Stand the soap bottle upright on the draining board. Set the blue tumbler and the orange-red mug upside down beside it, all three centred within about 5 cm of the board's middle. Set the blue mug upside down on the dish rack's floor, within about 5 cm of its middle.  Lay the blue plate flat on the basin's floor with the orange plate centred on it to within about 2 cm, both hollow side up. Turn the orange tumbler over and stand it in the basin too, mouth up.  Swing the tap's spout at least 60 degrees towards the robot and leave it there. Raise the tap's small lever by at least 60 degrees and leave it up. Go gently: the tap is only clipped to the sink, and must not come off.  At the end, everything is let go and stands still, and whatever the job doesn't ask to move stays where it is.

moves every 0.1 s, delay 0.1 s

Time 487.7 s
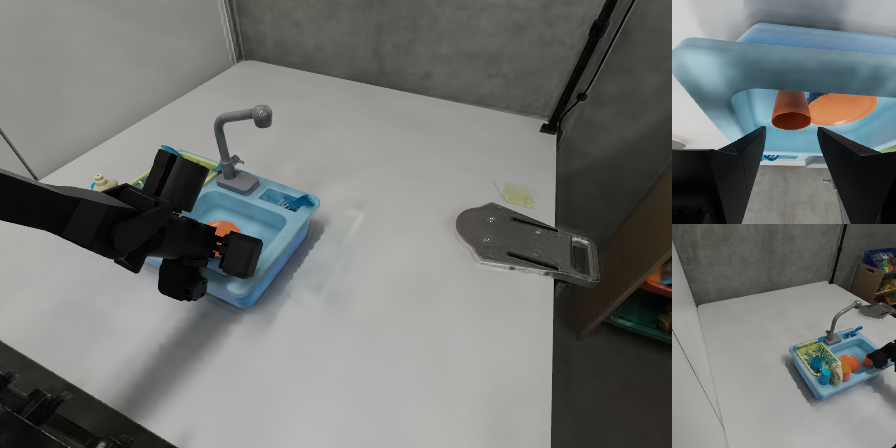C545 R454615354522578558406500535050

R511451533506491483515
R512450533507491483508
R513450531507491483516
R511450532506491483508
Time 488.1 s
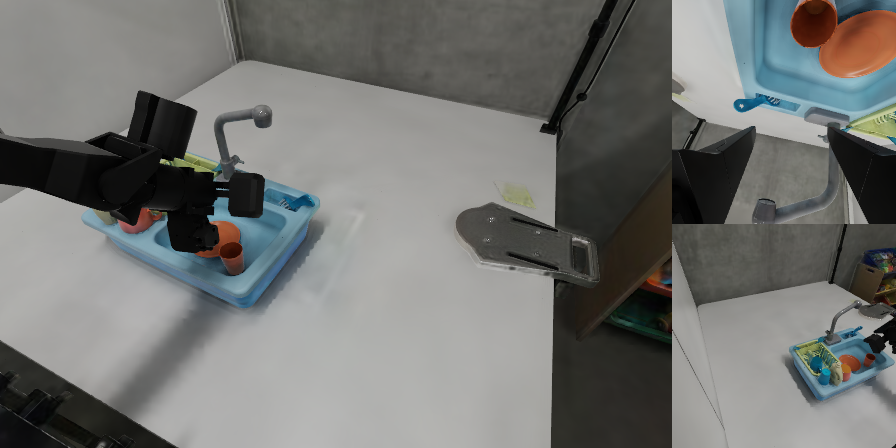C545 R459593368531565569405521523071

R512449532506491483515
R512451531506491483508
R507472518496483472506
R502491506485475460500
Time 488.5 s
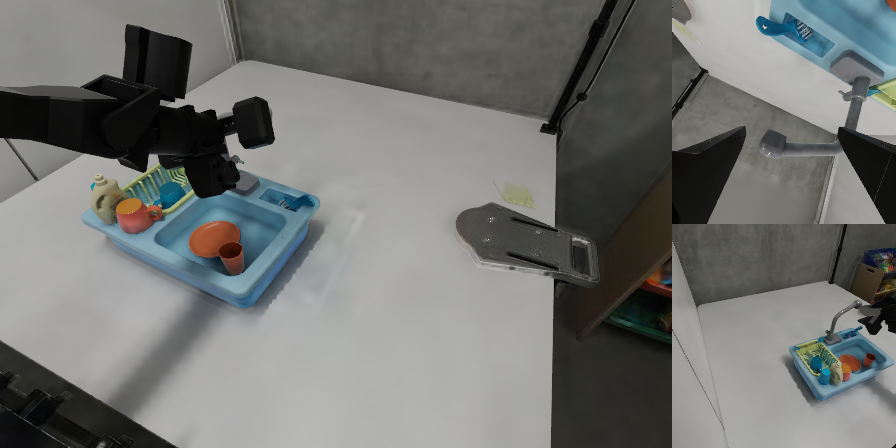C545 R463575380535552578412546510087

R500503500479472455500
R500502500479472455500
R500500500479472455500
R500501499479472455500
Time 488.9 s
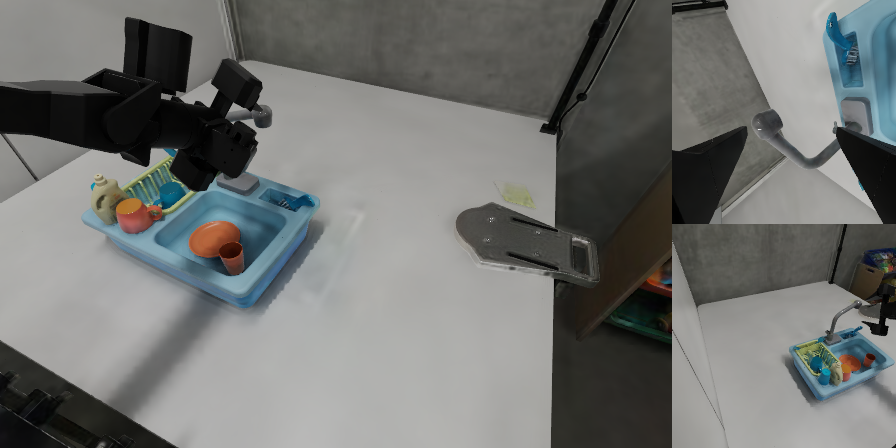C545 R463576379535552578461583461085

R500500500480472455500
R500501500479472454500
R500501500487483473500
R500501500495494491500
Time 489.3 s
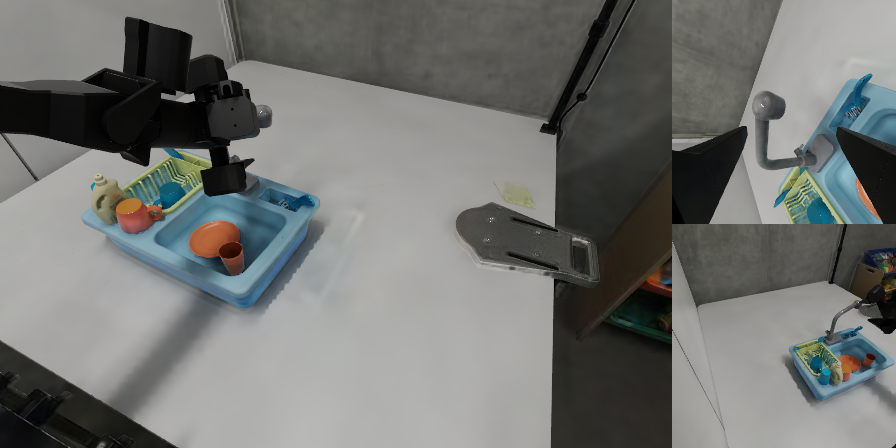C545 R463576379535553577528573438085

hold
hold
hold
R505502512502497494500
R513508533505493483500
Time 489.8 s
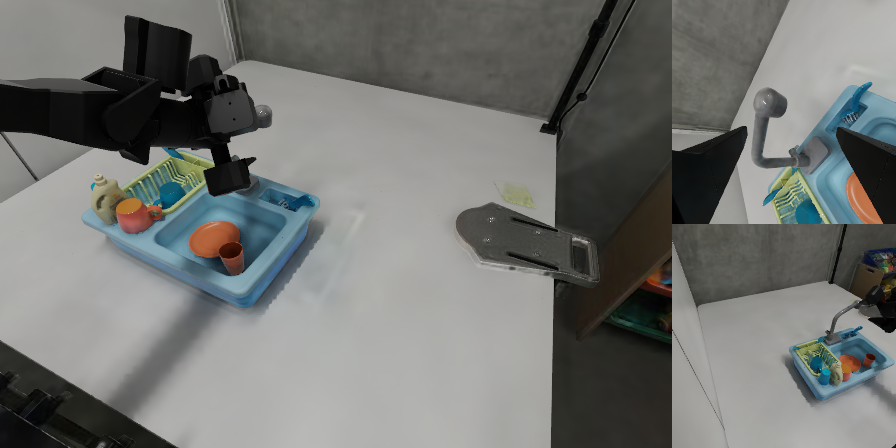C545 R464576380535552578526574438085

R514508538506492479500
R507506521503496488500
R500501505500499497500
R500499500
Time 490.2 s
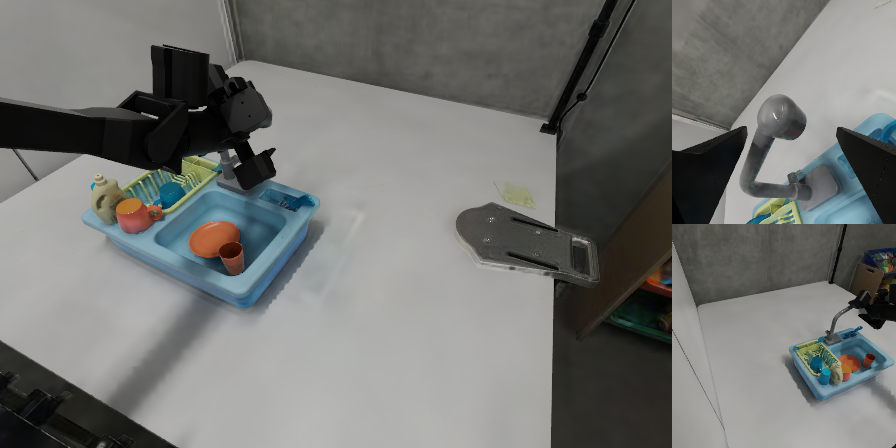C545 R467580390537541583545570445085

hold
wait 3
R500502501
R500503502
R501504502
